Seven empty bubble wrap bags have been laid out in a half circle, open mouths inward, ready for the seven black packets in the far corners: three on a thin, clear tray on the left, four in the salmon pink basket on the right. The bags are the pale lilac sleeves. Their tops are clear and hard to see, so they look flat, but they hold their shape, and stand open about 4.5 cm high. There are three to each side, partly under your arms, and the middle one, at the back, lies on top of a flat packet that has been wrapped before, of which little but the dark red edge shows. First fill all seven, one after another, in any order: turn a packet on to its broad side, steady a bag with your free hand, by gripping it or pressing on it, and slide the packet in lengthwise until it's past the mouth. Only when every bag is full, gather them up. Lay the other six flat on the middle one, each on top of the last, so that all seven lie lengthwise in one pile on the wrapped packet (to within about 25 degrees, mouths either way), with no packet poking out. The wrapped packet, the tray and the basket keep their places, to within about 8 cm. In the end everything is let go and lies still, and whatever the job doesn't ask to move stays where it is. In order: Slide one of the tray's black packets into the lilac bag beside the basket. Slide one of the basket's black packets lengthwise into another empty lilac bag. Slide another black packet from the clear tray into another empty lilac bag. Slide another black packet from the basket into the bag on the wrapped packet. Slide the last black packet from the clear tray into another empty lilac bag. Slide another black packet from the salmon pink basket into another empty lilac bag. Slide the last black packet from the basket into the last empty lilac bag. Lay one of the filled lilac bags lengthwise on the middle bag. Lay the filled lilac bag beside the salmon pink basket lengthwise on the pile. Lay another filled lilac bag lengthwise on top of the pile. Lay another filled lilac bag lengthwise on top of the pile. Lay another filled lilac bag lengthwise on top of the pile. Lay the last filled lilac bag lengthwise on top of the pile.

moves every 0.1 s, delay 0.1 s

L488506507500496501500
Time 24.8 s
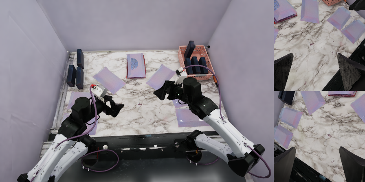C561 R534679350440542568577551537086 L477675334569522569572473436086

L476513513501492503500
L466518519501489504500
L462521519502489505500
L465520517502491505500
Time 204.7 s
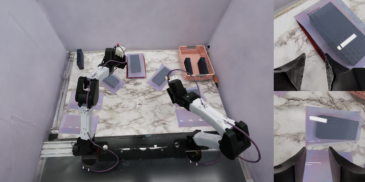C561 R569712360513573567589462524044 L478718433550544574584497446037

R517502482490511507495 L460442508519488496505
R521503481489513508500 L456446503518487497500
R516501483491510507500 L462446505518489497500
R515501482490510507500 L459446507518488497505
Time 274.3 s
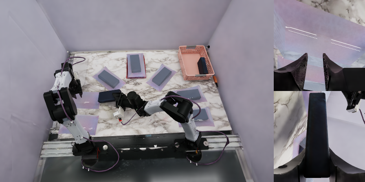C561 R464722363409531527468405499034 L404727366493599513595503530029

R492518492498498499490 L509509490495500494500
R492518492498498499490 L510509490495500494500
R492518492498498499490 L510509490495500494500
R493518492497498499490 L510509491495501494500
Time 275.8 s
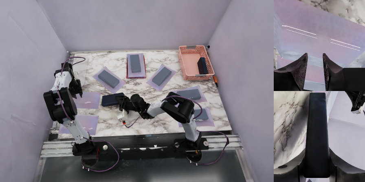C561 R470725359409533525466406502034 L405727366493599513595503530029

R521489499500499489490 L509509490495500495500
R516498497499499488490 L509509490495500495500
R511505498499499490490 L509509490495500495500
R506514501499500491490 L509509490495500495500
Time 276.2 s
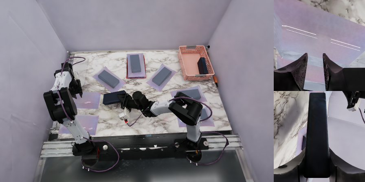C561 R472719359410536525463407500034 L405727366493599513595503530029

R503520502499500492490 L508509490495500495500
R500516503500500493490 L508509490495500495500
R500515503500500494490 L508509490495500495500
R502516503500501494490 L509509490495500495500
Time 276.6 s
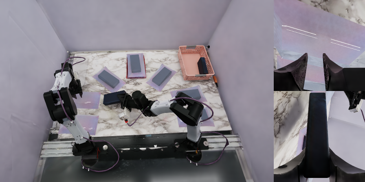C561 R472719359411538524461408501034 L405727366493599513595503530029

R504518503499501494490 L509509490495500495500
R505518502499501494490 L509509490495500495500
R505518502499500494490 L508509490495500495500
R504517502499500495490 L508509490495500495500
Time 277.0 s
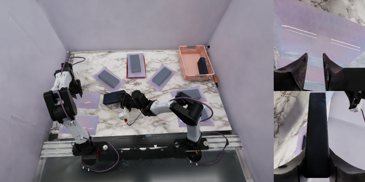C561 R472719359411539524460408501034 L405727366493599513595503530029

R504516502499500495490 L508509490495500495500
R503510501500500497490 L509509490495500495500
R501503501 L509509490495500495500
R500498501 L509509490495500495500
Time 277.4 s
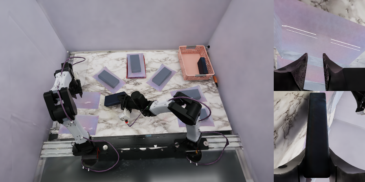C561 R473724359413544523456410502034 L405728366493599513595503530029

R500497501 L509509490495500495500
R500497501 L508509490495500495500
R500498501 L508509490495500495500
R500497501 L508509490495500495500
R500498501 L509509490495500495500
R500498501 L509509490495500495500
R500498501 L509509490495500495500
R500498501 L508509490495500495500
R500498501 L508509490495500495500
R500498501 L508509490495500495500
R500498501 L509509490495500495500
L509509490495500495500
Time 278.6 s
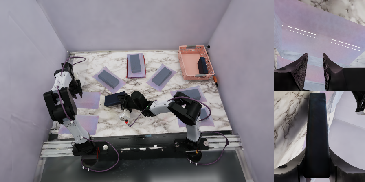C561 R473724359413543524456410501034 L405728366493599513595503530029

L509509490495500495500
L508509490495500495500
L508509490495500495500
L508509490495500495500
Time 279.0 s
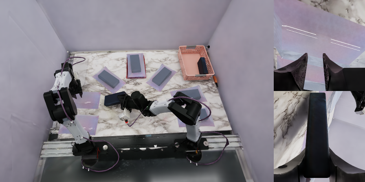C561 R473724359413543524456410501034 L405728366493599513595503530029

L509509490495500495500
L509509490495500495500
L509509490495500495500
R497493503501501499490 L509509490495500495500
R494486507502502498490 L509509490495500495500
R491489507502502498490 L508509490495500495500
R490494506 L508509490495500495500
R492503501 L508509490495500495500
R493512497499500497490 L509509490495500495500
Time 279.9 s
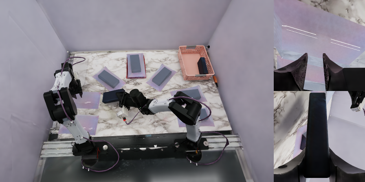C561 R470719362413540527458409499034 L405728366493599513595503530029

R492517496499500496490 L509509490495500495500
R492518497499500496490 L509509490495500495500
R492513497 L508509490495500495500
R492506496 L508509490495500495500
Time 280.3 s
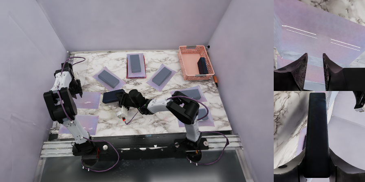C561 R469723363414542527456410500034 L405728366493599513595503530029

R493503496 L508509490495500495500
R494502496 L509509490495500495500
R495503496 L509509490495500495500
R495503495 L509509490495500495500
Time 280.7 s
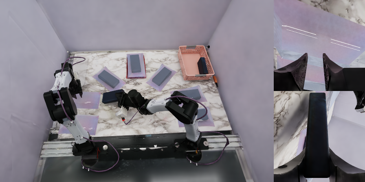C561 R469723363414543528456410500034 L405728366493599513595503530029

R495503496 L508509490495500495500
R496503496 L508509490495500495500
R498503497 L508509490495500495500
R500503499 L509509490495500495500
R501503500 L509509490495500495500
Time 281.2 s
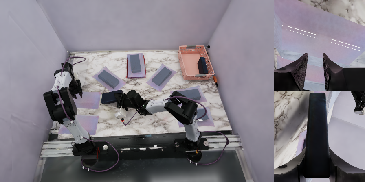C561 R467723362414542527456410499034 L405728366493599513595503530029

R501503500 L509509490495500495500
R501503500 L508509490495500495500
R501502500 L508509490495500495500
L508509490495500495500
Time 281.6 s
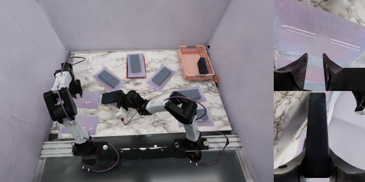C561 R468723362414543527455411499034 L405728366493599513595503530029

L509509490495500495500
L509509490495500495500
L509509490495500495500
L509509490495500495500
R495503500499500502490 L508509490495500495500
R490508500498501502490 L508509490495500495500
R486511500 L508509490495500495500
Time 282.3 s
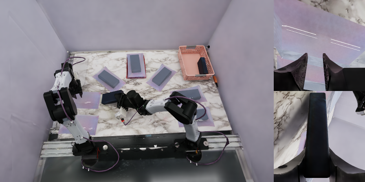C561 R467724362414544527454411500034 L405728366493599513595503530029

R485510499498501501490 L509509490495500495500
R486510497497501499490 L509509490495500495500
R489511496496501498490 L509509490495500495500
R489504498496501500490 L508509490495500495500
